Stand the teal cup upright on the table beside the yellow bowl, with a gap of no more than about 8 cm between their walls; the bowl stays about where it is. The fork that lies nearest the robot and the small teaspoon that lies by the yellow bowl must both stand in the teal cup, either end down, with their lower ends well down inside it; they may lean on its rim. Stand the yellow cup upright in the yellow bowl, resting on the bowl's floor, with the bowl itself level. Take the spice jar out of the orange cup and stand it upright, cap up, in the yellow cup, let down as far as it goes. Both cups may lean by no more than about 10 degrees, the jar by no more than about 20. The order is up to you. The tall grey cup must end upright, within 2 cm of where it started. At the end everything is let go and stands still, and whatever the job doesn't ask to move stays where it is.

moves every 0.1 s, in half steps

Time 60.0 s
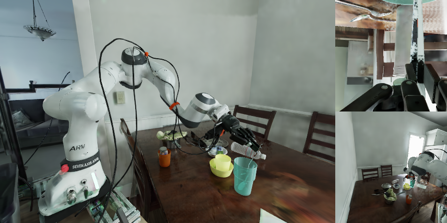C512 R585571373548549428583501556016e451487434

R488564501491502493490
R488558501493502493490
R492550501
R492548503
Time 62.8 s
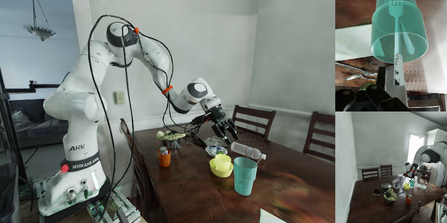C512 R570572393539580455577498564067e444461414

R399498542542488543500
R397502541540488543500
R395504537538488543500
R393508535538488545500
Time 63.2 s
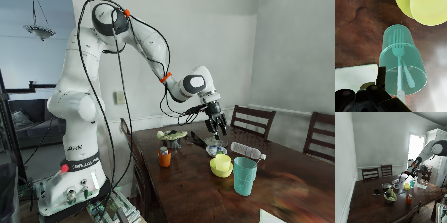C512 R559570401526594476573497568067e441451398

R393512535536488545500
R390516533532488542500
R386520533525488538500
R392524531519488533500
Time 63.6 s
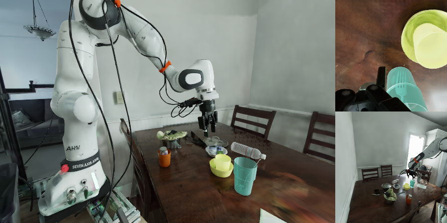C512 R546568407511599494569497572067e437447389

R390528531512490525500
R388530529508490519500
R382532530505490518500
R403530516501492516500
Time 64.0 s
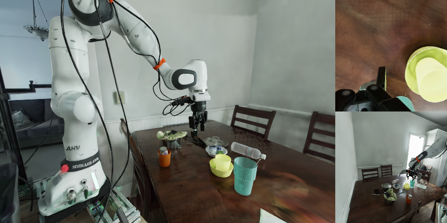C512 R534569413504600501565496576067e432444383

R403530514499492512500
R401530514495492508500
R391534521495492508500
R409532516495496506500
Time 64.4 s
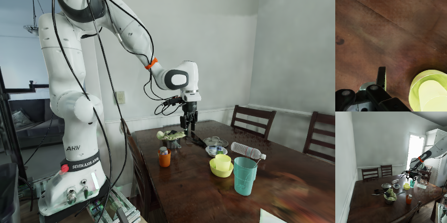C512 R523569418502600502560498580067e427442377

R409536518496496504500
R407538516494496504500
R397542519494494504500
R415540513494498504500
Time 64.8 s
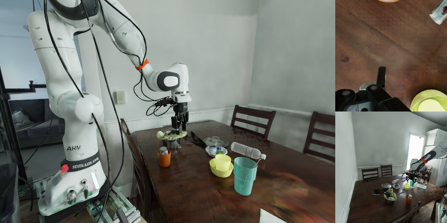C512 R512571422502600501555498583067e423441373

R413544513496496504500
R411548511496496504500
R405552514494496504500
R418548509494498504500
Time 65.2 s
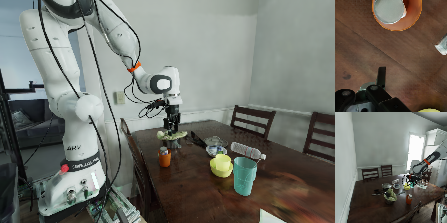C512 R501574426502600502551497586067e420441370

R426552506495498506500
R436554501495500506500
R444556499494500504500
R448554498494500504500
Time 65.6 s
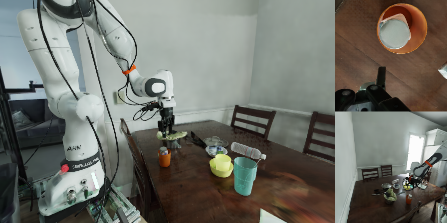C512 R494578429502600503548497588067e419441369

R453550496494502504500
R463548493492502505500
R469548491493504507500
R475548490493504507500
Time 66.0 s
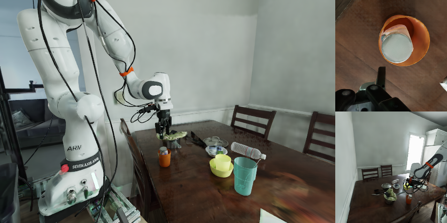C512 R490580430502600503546496589067e419441369

R477550490493504507500
R477552490493504507500
R479552488493504507500
R481548488493504507500
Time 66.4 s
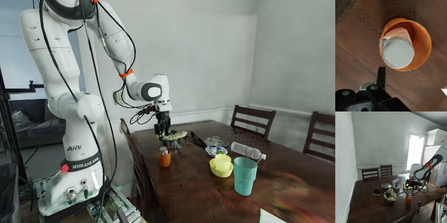C512 R489582430503600503545496589067e420441371

R483544487493506507500
R485540487493506507500
R485536487493506507500
R485536487493506507500
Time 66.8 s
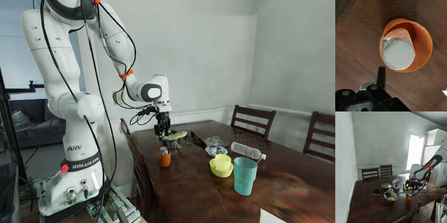C512 R489583430503600503545496589067e420441372

R485536487493506507500
R487532489493506507500
R493524491494504504500
R500512496
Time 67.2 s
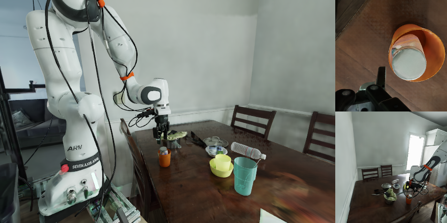C512 R487588429500600499546501589067e422441375

hold
R504494502
R504492504
R502494502
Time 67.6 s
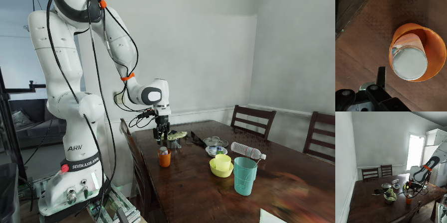C512 R487588429500600499547501588067e423441376

R500494500
R498496500
R498496498
R496498498
R496498498
R496498498
R496498498
R496498498
R496498498
R496498498
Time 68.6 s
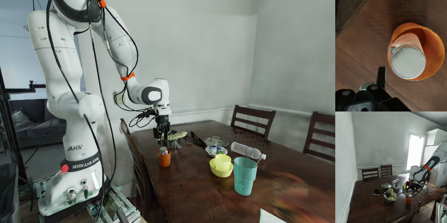C512 R487587429500600499547501588067e422441375

hold
hold
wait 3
R502516496
R503530492
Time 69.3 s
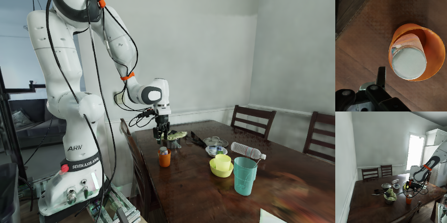C512 R487587429499600499547501588067e423441376

R507550493
R514568497
R516570499
R518566499
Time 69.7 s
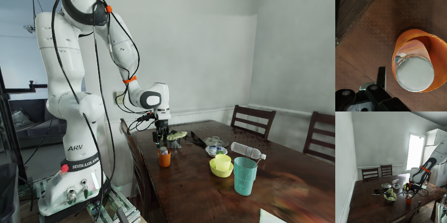C512 R486594428498600500548501588067e425442381

R520554498
R520544498
R522530500
R522522504
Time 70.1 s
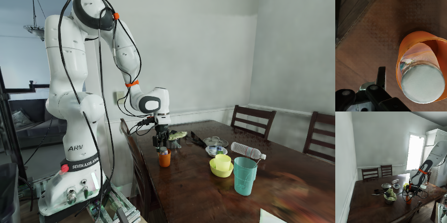C512 R486599427497600499548502588067e428444387

R521514506502498494500
R521512506502498494500
R518510505502498494460
R518510505502498496460
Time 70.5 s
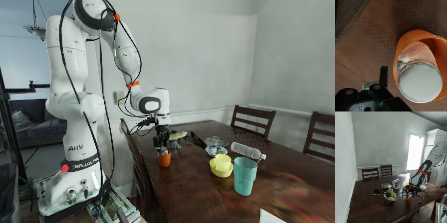C512 R487599428499600500548501588058e428444388

R514510503500498496460
R512508501500498498460
R508506499498500498460
R504506498498500500460
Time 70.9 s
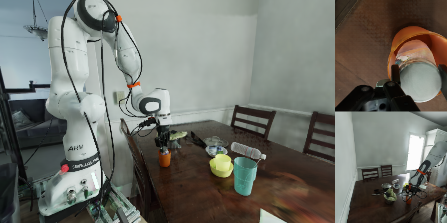C512 R488600429500600501547500588042e429444390

R500506496498500500460
R500506496
R498506494
R498506494
R498506494
R498488494
R498472494
R495432492
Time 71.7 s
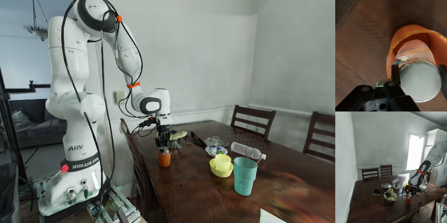C512 R489599429501600499545500589042e428444388

R493390493
R493358493
R493340489504506502490
R499354482504506502490
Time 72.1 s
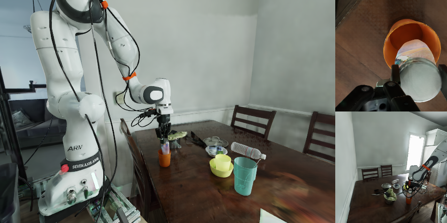C512 R490585430500600499545501589042e422441375

R504376478504506500490
R536398471
R567410464
R587430459
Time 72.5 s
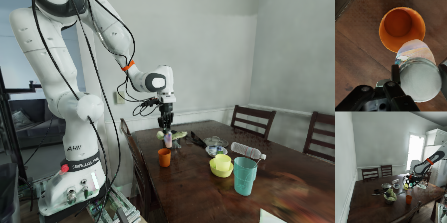C512 R495571429500600502546498589042e417441365

R599444456
R599460456494502502490
R571474466494502502490
R572482470494502504490
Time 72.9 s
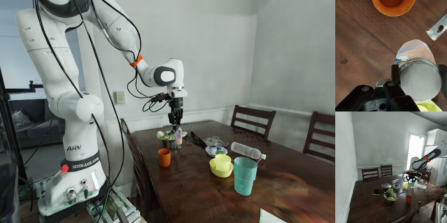C512 R509565425502600502547497588042e420441368

R576486470494500504490
R588484467494500504490
R570486470494502504490
R574488468494502504490
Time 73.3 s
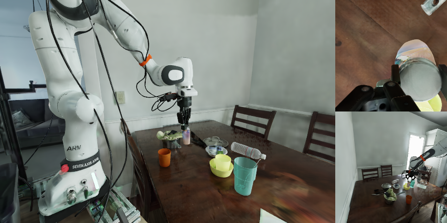C512 R519564422502600501546498589042e425442374

R578490468496502504490
R589490465
R572490468
R574492468496502504490
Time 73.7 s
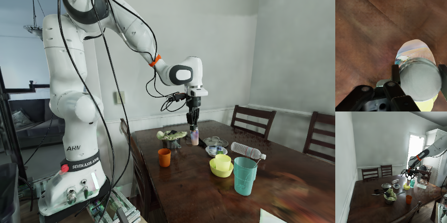C512 R531565420502600502547498588042e430444382

R578494468496500504490
R589494465496500504490
R572494468496502504490
R576498468496502504490
